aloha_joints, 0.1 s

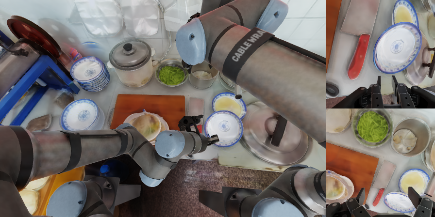R joints -52 -94 -95 -81 90 18, 490 -96 280, 0 0 -100, 34 -94 0, 88. L joints -129 -101 -142 8 73 -59, 247 -165 95, 24 -57 -78, 17 -77 62, 26. Camera 73 0 744, 45 7 -89, 8 -100 -4
[-2.251, -1.767, -2.481, 0.145, 1.273, -1.030, 0.30, -0.914, -1.636, -1.652, -1.422, 1.573, 0.309, 1.00]

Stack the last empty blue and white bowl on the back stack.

[-2.184, -1.789, -2.485, 0.168, 1.204, -0.838, 0.30, -0.914, -1.636, -1.652, -1.422, 1.573, 0.309, 1.00]
